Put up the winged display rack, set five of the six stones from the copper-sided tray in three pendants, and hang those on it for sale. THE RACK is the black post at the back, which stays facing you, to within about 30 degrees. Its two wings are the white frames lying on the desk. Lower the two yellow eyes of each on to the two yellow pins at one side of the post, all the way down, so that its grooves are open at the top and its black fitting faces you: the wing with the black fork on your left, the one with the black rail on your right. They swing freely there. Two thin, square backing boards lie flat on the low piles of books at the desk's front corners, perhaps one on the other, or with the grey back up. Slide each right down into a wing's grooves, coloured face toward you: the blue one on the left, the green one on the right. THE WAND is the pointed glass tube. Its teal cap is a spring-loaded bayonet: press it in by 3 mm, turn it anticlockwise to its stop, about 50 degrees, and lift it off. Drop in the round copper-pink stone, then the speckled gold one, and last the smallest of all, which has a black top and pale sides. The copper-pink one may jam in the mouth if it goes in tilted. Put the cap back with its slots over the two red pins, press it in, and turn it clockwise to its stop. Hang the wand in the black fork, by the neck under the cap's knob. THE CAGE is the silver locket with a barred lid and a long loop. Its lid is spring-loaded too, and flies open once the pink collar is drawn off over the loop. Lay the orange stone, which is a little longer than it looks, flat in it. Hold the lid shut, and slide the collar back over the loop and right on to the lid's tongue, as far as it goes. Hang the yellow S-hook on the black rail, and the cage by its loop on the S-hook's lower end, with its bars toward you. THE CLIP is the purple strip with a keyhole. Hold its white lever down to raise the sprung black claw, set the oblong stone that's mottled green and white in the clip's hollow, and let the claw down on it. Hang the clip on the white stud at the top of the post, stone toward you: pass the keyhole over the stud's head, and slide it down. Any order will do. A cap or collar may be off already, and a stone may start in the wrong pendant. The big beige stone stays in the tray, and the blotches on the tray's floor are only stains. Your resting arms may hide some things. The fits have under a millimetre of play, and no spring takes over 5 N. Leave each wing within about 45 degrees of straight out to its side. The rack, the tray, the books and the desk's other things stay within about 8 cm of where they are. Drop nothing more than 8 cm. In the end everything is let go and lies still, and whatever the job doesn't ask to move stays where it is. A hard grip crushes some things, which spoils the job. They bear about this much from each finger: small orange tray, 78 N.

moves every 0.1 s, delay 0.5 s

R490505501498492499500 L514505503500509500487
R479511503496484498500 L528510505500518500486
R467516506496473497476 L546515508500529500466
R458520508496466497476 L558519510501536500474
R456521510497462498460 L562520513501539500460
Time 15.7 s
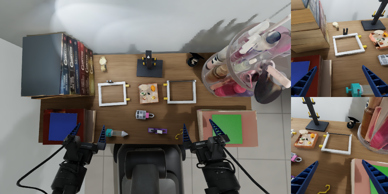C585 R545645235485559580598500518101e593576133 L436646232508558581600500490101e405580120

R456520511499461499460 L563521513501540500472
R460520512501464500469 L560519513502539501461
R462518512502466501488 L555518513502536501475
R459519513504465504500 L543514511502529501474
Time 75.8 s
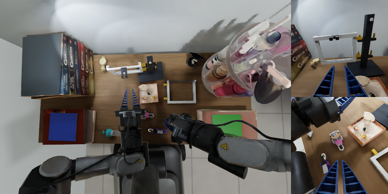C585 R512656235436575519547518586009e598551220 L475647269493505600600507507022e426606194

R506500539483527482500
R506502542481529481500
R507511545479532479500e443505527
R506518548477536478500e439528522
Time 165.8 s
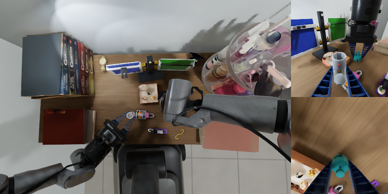C585 R516672252500600500561500421035e566560237 L478652243568511572573499431026e391589187

R501500501500500500514
R500500501500500500512
R500500500500500500510
hold
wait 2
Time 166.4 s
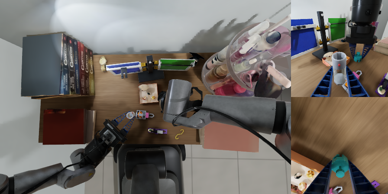C585 R516672252500600500561500421035e566562236 L478652243568511572573499431026e391589187

R500494499
R500487499
R499477502
R497471503
R486465507501504501500
R476461511501507501500
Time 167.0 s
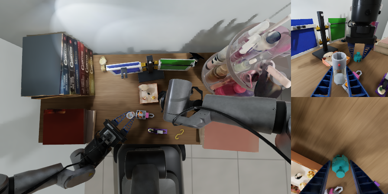C585 R516672252500600500561500421045e567561236 L478652243568511572573499431026e391589187

R462471516501510500480
R453483519501513500480
R452503518500513500488
R456518517500513500500
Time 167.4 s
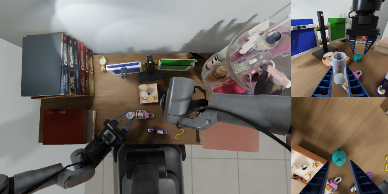C585 R516663251500600499560499420045e567557237 L478652243568511572573499431026e391589187

R470523510500509500500
R481521505500505500500
R492512503
R497504500
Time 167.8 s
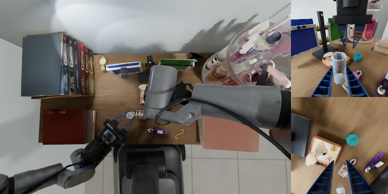C585 R501654257500600500546500411027e557554240 L478652243568511572573499431026e391589187

hold
hold
hold
R500508500
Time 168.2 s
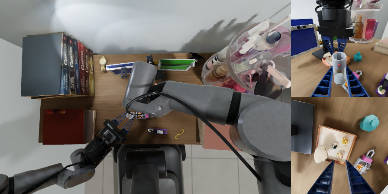C585 R490662261500600500535500407026e544561239 L478652243568511572573499431026e391589187

R500516500
R501521499
R501520499
R500514499
R500508499
R500503500
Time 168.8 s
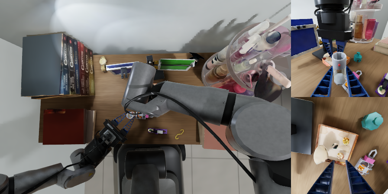C585 R489664261500600500535500406026e542562239 L478652243568511572573499431026e391589187

hold
R500500500500500501494
R500501500500500501494
R501501500500500500487
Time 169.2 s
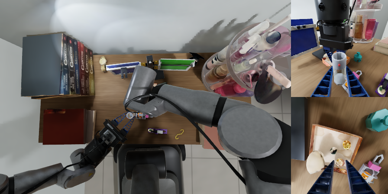C585 R489670261500600500535500406026e540566237 L478652243568511572573499431026e391589187

R500500500500500500488
R499500500500500500491
R500500500500500500492
R500500500500500500495
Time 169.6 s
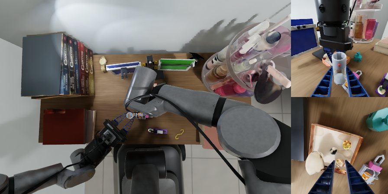C585 R489671261500600500535500406022e540567237 L478652243568511572573499431026e391589187

R500492500500500500495
R500485500500500500504
R499474501
R498468500
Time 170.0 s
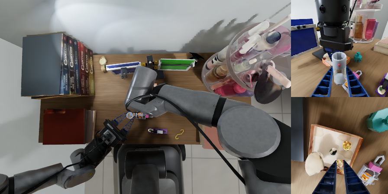C585 R489671261500600500535500406014e541567237 L478652243568511572573499431026e391589187

R494458496
R491450490
R485447484
R482448480
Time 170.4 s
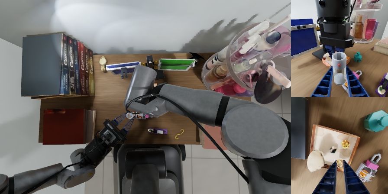C585 R490667261500600500535500406014e542564238 L478652243568511572573499431026e391589187

R477454473
R475460469
R477485471e481479500
R481506476e479489499
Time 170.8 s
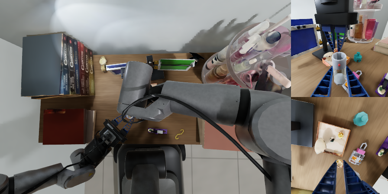C585 R488650257500600499535499406014e545554241 L478652243568511572573499431026e391589187

R494517488
R498517495
R501511500
R501504499
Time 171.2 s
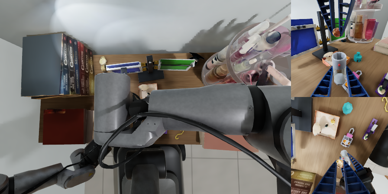C585 R479634246500600500534500406014e542545242 L478652243568511572573499431026e391589187

hold
hold
R500502500
R500504500
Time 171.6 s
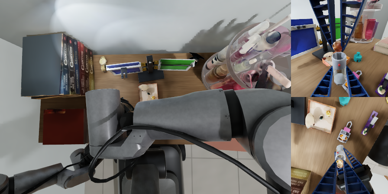C585 R476639241500600500536500407014e537544241 L478652243568511572573499431026e391589187

R501505500
R501505499
R501503499500500500514
R500501500500500500508
Re497495500
Re498495500
